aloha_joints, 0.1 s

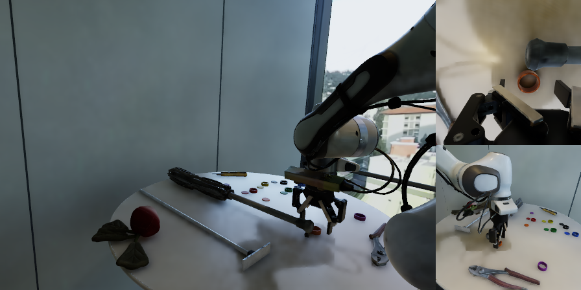R joints -33 -30 4 -162 1 132 56, 302 -167 15, 0 0 -100, 100 5 0, 75. Camera 18 470 347, 74 -66 -16, -66 -75 4
[-0.570, -0.521, 0.070, -2.820, 0.021, 2.310, 0.981, 0.86]

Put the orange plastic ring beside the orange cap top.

[-0.570, -0.525, 0.070, -2.822, 0.021, 2.310, 0.981, 0.86]
